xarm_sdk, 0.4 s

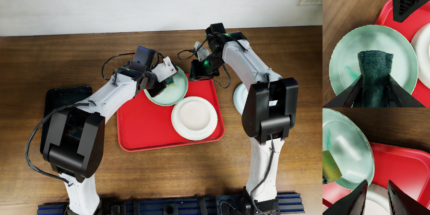R 466 -117 69, 6 36 -93, 19 -92 -35, 30. L 445 9 85, 36 -45 -82, -86 -50 -11, 33. Camera 66 24 790, 36 -1 -93, -4 -100 -1
right.set_servo_cartesian([465.9, -117.0, 69.3, -159.6, -7.1, 9.2])
right.set_gripper_position(276)
left.set_servo_cartesian([445.4, 9.5, 84.6, -172.7, -34.5, -64.3])
left.set_gripper_position(301)

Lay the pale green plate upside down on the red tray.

right.set_servo_cartesian([468.4, -115.7, 68.4, -158.8, -7.5, 8.6])
right.set_gripper_position(275)
left.set_servo_cartesian([448.1, 7.2, 84.7, -171.8, -34.6, -64.6])
left.set_gripper_position(197)
